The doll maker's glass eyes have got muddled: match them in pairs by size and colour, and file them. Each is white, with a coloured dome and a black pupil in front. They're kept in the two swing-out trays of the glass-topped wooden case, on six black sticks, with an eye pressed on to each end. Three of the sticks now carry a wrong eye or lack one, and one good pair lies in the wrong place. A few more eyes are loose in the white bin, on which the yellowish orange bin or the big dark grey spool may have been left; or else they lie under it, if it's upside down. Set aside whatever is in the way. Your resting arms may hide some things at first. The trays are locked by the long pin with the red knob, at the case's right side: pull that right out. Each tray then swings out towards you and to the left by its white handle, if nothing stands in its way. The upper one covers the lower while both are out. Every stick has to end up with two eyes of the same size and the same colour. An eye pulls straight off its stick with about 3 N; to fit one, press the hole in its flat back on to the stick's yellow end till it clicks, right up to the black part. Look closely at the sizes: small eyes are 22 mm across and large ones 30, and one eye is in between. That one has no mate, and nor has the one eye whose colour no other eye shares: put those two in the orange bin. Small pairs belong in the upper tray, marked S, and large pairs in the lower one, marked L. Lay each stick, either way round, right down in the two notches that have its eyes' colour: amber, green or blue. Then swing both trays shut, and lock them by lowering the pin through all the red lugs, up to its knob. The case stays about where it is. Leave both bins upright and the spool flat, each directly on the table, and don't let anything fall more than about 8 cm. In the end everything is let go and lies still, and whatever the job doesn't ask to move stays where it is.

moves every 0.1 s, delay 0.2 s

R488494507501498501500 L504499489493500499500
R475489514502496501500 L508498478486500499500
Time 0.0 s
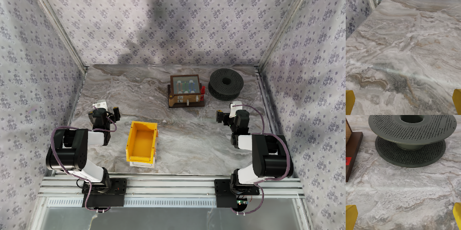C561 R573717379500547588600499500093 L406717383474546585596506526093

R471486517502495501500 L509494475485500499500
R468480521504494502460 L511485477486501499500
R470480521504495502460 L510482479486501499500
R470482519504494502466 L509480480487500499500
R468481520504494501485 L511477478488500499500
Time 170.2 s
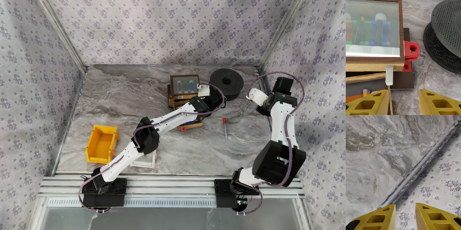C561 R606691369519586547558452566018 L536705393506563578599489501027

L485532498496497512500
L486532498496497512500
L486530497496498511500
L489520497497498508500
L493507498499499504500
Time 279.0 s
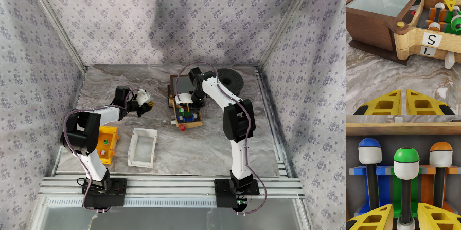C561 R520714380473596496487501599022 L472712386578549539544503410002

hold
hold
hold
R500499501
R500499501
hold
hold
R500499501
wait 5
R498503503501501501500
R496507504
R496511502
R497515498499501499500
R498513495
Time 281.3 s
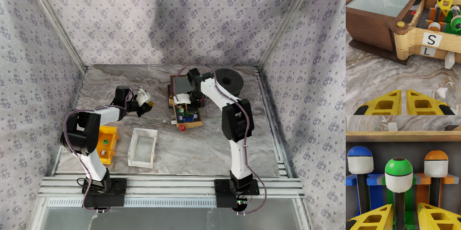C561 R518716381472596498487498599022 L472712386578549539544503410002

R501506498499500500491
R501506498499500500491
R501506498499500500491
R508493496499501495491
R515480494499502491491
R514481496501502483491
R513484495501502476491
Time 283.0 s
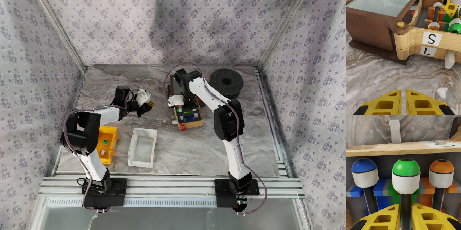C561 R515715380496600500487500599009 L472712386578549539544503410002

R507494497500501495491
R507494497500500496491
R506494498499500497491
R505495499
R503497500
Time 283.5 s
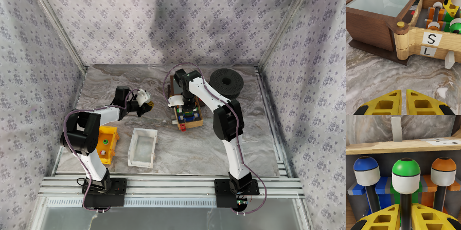C561 R516714379498600499487501599009 L472712386578549539544503410002

R502500499
R502502499
hold
hold
hold
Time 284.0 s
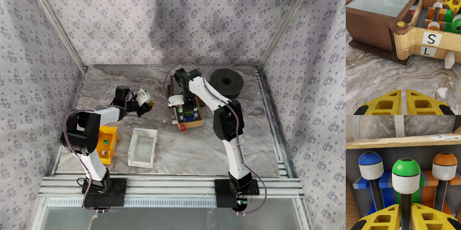C561 R517713379499600499487501599009 L472712386578549539544503410002

R500511503500498500491
R499521506501495500491
R499521505500495500491
R498518504501495500491
R498511503501496501491
R498507502501497501491
R499505502
R498505502
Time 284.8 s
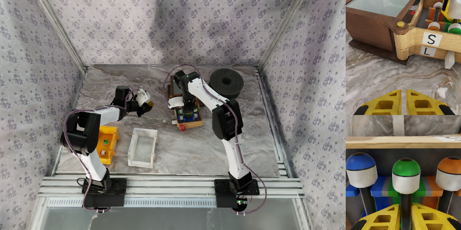C561 R517717380500600498485502599009 L472712386578549539544503410002

R499505502
R499504502
R498502502501499501514
R498502501500499501509
R498501501500500501507
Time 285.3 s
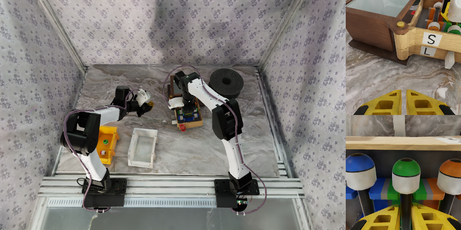C561 R517718380500600499483501599011 L472712386578549539544503410002

hold
hold
hold
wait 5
R502487496498500499500
R505474491497500498500
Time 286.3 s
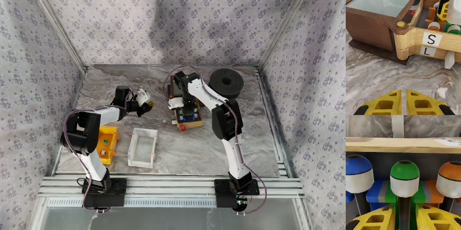C561 R517719380500600499483501599018 L472712386578549539544503410002

R505467492497500498500
R506466491497500498500
R515467498502504500500
R525469505507509501500
R528473506508510501500
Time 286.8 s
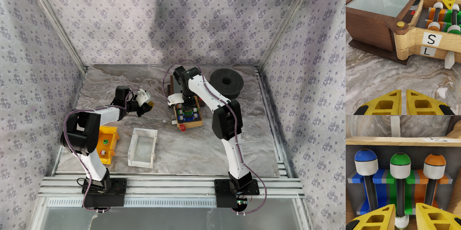C561 R516710381499600500483499599018 L472712386578549539544503410002

R537468509511512502500
R539465512515513503500
R545467512516514503500
R534473511514511502500
R534474511513511502500 L514503495502500498500
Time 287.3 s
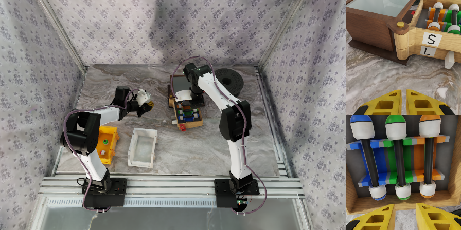C561 R529705382497600504496495600018 L472712386578549539544503410002

R535476510513511501500 L527507490504501495500
R543475507513513501500 L537510487506501493500
R536475507512511501500 L532505493507500494500
R535473508512510502500 L525505495504498496500
R533475508512509502500 L520506494501496498500
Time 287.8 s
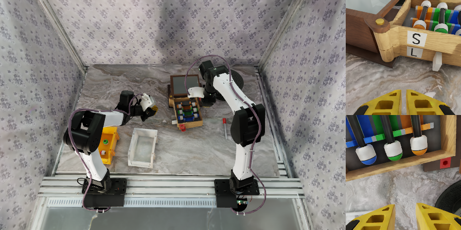C561 R543701383497599512509489599018 L481717379582546534539500408002

R538476505512510502500 L522515487496497500500
R533476504511508502500 L520516486495497501500
R534474504512510503500 L519503498500497500500
R535475504512511503500 L518489511505496498500
R539476502511513503500 L520480518509496497500
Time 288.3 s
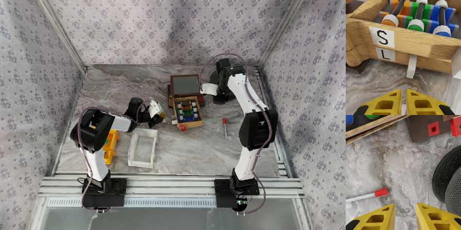C561 R556698384497598519522483596018 L489722373583547530538493408002

R534489494505515500500 L516481518509496498500
R526502484499517498500 L511482517508496498500
R515505484498514498500 L506487514507496499500
R509501487497518496500 L505488513506496499500
R504495491497522495500 L505488513506497499500
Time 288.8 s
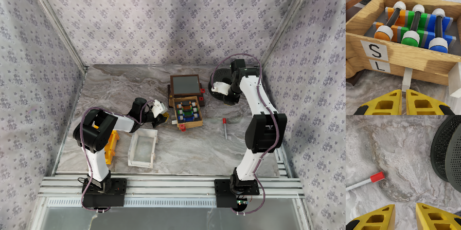C561 R567699381499599517537485592018 L493720374583545532538495408002

R504496492495527495517 L505488513506497499500
R504497493494530495517 L504490511505497500500
R506504490492531495510 L503494507503498500500
R507508486490531495500 L501498503
R508509484490531495500
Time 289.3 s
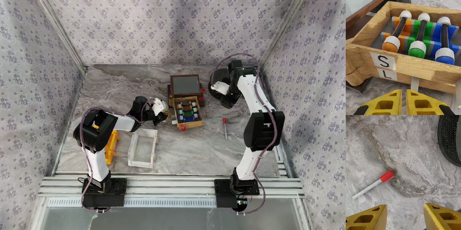C561 R568700380503599510561490579035 L494718377583543536540499408002

R508509484490530495500
R508509484490530496500
R507509484490530497500
R506509484490530498500
R504509484490529498500
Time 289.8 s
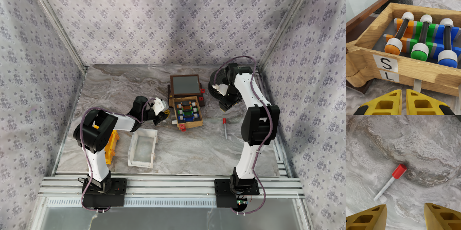C561 R568707375505600495584499555035 L494717377582543537541499409002

R505509484490529498500
R505509484489529498500
R505509485489529498500
R505509485489529498500
R505512483489525497500
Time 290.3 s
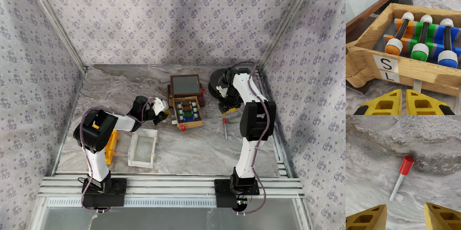C561 R569713372502598481597503526035 L494717377582543537541499409002

R506513482490520497500
R506513481490515497500
R505510482491510497500
R504511487494507497500
R503510490496505498500
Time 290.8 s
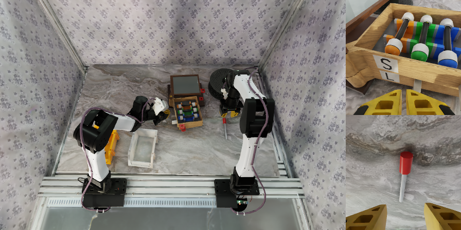C561 R570718369499596473600503505035 L494717377582543537541499409002

R503511492497504498500
R503511496499503498500
R503512498
R503512498
R503512498
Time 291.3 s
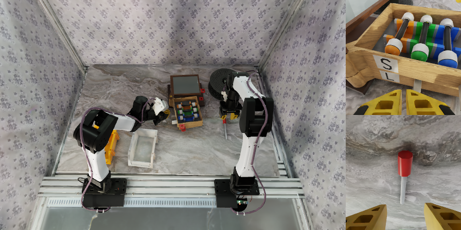C561 R570721368499596472600502502035 L494717377582543537541499409002

R503509497
R503506496
R503504495
R503503494
R503503494
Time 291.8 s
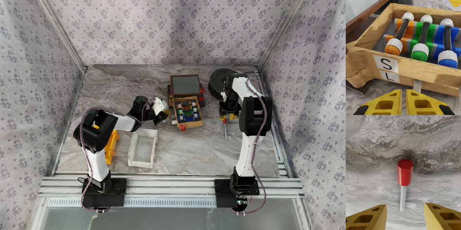C561 R570723369499596472600502502035 L494717377582543537541499409002

R503502495
R503500497
R503499499
R503499499
R502499500
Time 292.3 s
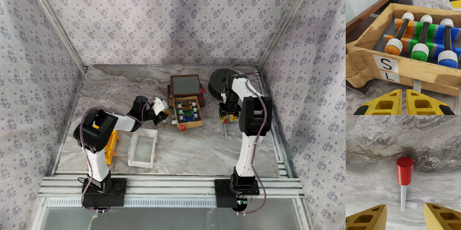C561 R570724367499595470600502500035 L494717377582543537541499409002

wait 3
L499500500500501500500
L499500500500502500500
hold
hold
L499503499
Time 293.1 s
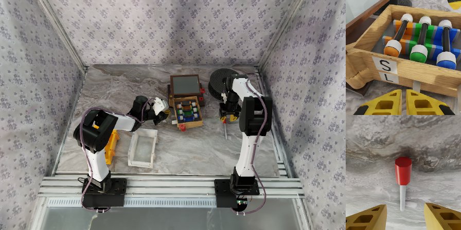C561 R570724367499595470600501500035 L494717377583542535539499408002

L498503500
L498502500
L498502500
L498502501
L499501501
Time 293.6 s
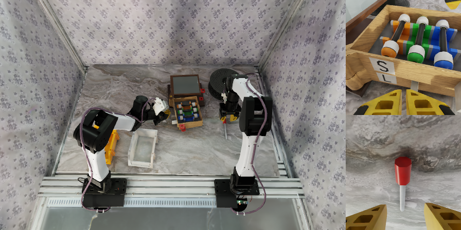C561 R570724367499595470600501500035 L495717377584543534538499408002

L499501501
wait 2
R499506509505501501500 L505501503500498501500
R498513518510502501500 L512502505499496501500
R498519519510502501500 L516501508500495501500
R498523517509502501500 L517500509500494501500
R498524509505502501500 L517497510502490500500
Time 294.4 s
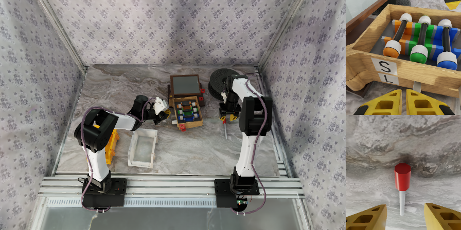C561 R570726370499597475600501500035 L496718378583543535539500408002

R498527502501502501500 L514493512504485498500
R498522500 L512494512504479498500
R498517500 L510494513504475498500
R498512501 L514490516504472496500
R498509501 L517485519505470494500
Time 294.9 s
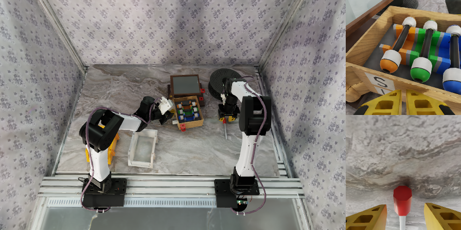C561 R570732371499597478600501499035 L502718380577544545550501413002

R498509500 L515488517503473495500
R498509500 L513489516503476496500
R498508499499501501472 L508491515502478497500
R498506499499500501472 L505496513501478498500
R499503499500500500486 L504497513500478499500
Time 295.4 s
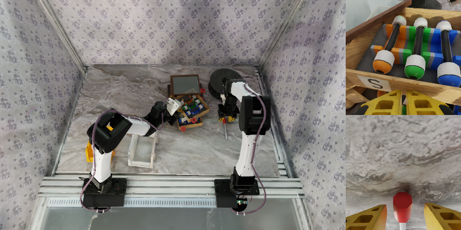C561 R570734371499597478600501498021 L509718383565544562569501428002

R499502500500500500492 L503497513501477499500
R499502500500500500492 L502497513501477499500
R499502500500500500492 L502497513501477499500
R499487498 L501497512501479499500
R499472495499500500490 L499497511501480499500
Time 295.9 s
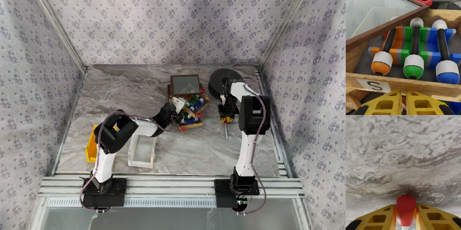C561 R570734371499597478600501498016 L512719386551545574582502442002

R499461494498500500490 L498497509502482499500
R499459497499500500490 L498497509502481499500
R499461503502500500490 L499497511502480499500
R500468502 L499497512502479499500
R499472499 L499496511502479499500
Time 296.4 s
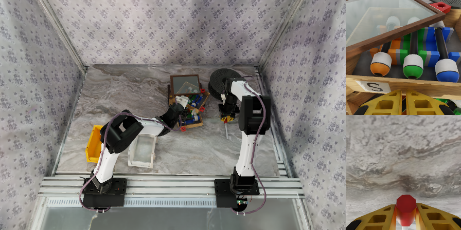C561 R570730371499597476600501498016 L514719390538545581590502457002

R500473499 L496497509502478500500
R500473500 L494498509502478501500
R499473500 L491499513502474502500
R499473500 L488498516503471502500
R499476501 L487498512503475502500
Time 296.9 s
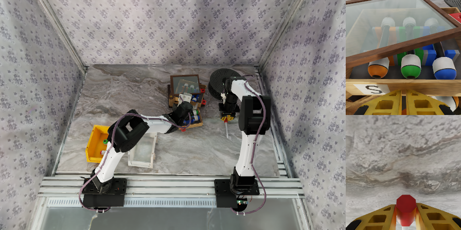C561 R570729371499597475600501498016 L516718396521545587597503475002

R500482500 L488498508503479501500
R500492499 L490497506503482500500
R500500497 L493497507503483500500
R500503499 L494497504503486500500
R500503500 L495497502503489500500
